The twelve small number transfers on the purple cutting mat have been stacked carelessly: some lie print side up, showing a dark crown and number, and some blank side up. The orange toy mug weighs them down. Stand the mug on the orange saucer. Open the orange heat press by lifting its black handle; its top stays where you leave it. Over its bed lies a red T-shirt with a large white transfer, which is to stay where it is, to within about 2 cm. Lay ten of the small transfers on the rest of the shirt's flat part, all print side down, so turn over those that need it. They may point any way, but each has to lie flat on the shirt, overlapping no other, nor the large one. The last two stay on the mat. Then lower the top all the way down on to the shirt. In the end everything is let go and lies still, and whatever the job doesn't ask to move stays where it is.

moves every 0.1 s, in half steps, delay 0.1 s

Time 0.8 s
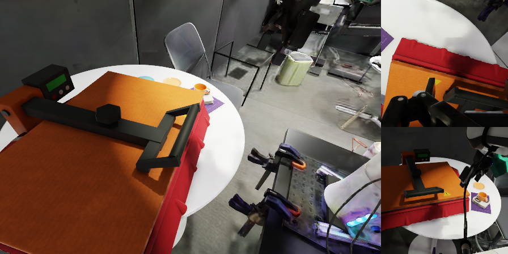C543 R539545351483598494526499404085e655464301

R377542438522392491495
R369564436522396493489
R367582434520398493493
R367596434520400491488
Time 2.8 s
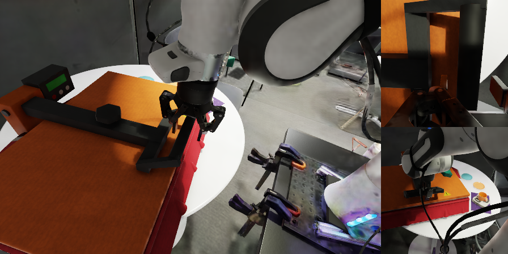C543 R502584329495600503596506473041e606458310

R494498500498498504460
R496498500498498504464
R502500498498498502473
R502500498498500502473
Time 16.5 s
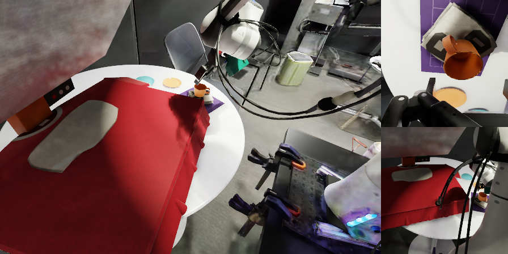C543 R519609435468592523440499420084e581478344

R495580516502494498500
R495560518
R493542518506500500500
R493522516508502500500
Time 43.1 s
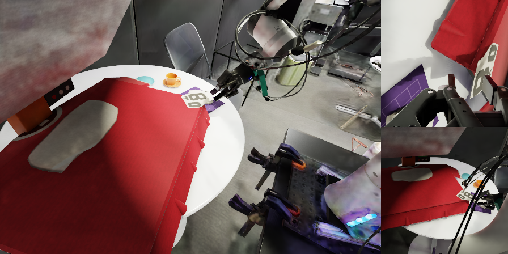C543 R529606406423555468451417475038e599476354

R474488491486516509500
R472490491492508508500
R476492493496506506500
R482494495498504506500
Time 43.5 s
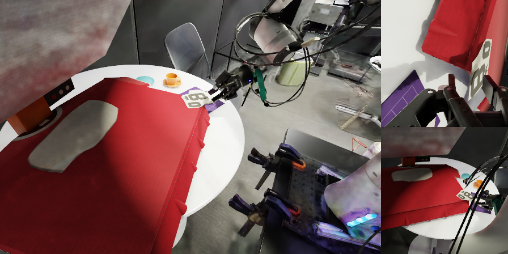C543 R526605405420552470451415482038e599476355

R488496497498504504500
R492498498
R492498500
R492498500
R492496500
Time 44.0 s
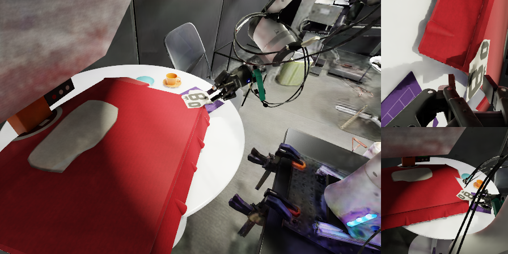C543 R526605405420551470452414482038e599476354

R494498498
R494498498
R496498498
hold
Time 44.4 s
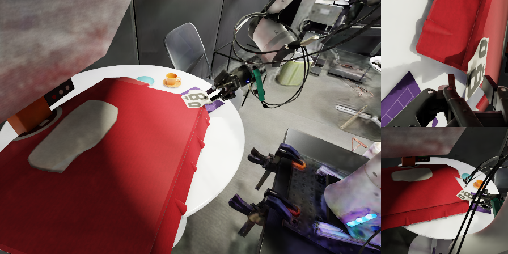C543 R525605405419551471452414483038e599476354

hold
hold
hold
hold
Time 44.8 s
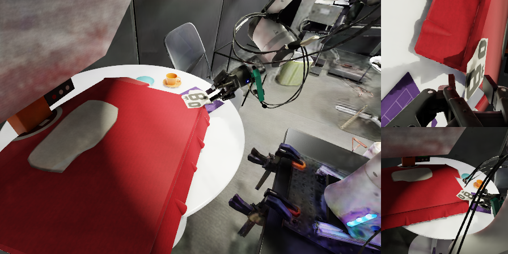C543 R525605405419550471452414484038e598476354

hold
hold
hold
R488502495
R478502493
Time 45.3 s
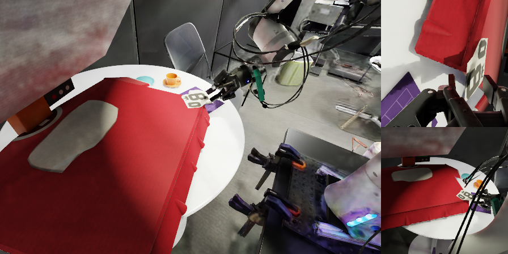C543 R525605405419550470452414484038e598476354

R472504491
R472506491
R476508493
R482508497
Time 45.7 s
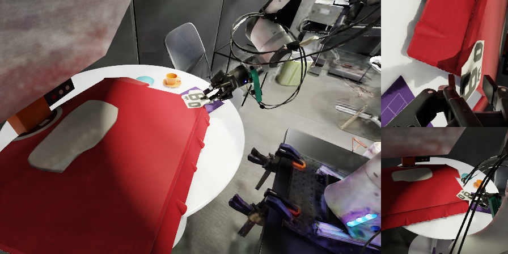C543 R521604402418549469454413484038e597476354

R488510501
R490510504
R494510506
R494510506
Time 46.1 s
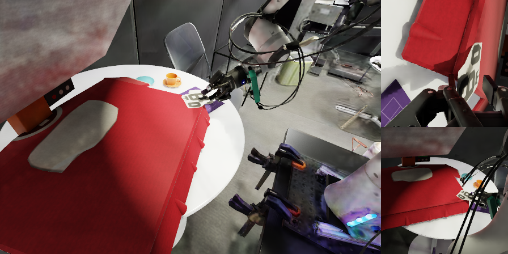C543 R520604402418549469454413484038e596476353

R496508508502502498462
R496504508502502498462
R496496508502502498465
R496486506502502496474
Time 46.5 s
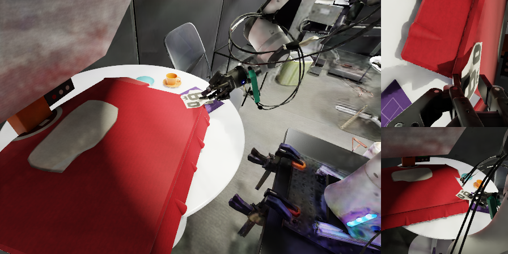C543 R520604402418549469454413484013e597476353

R496470506502502496484
R498456506502502496493
R500442504502502496493
R502436500500502496494
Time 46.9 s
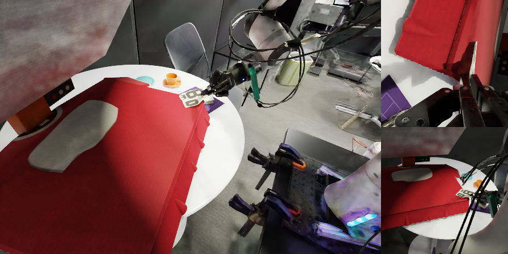C543 R518600403417548471455412483005e597474351

R508434494
R513438489498500492500
R501452474489504487500
R488466459481508483500
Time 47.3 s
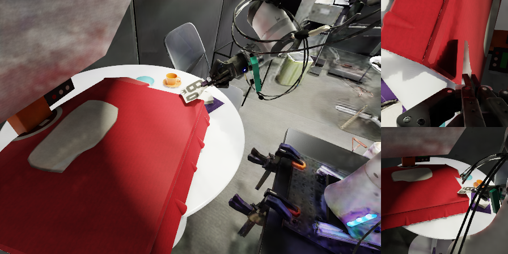C543 R517590403417548471454412485002e599470346

R455476428461518472499
R430480405448528462499
R405480384434536451499
R392474373426542445499
